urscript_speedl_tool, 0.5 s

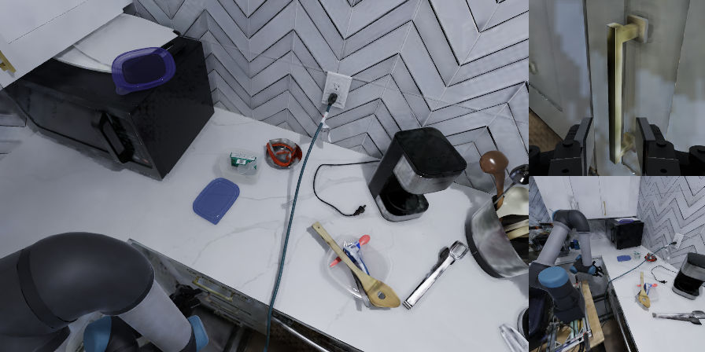R -212 931 212, 58 68 45, 30 -69 66, 28. Camera 827, 0 81 59, 100 0 0

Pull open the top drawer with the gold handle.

speedl(in_tool([0.001, -0.005, 0.052, -0.03, 0.00, 0.01]), a=5)
rq_move(171)
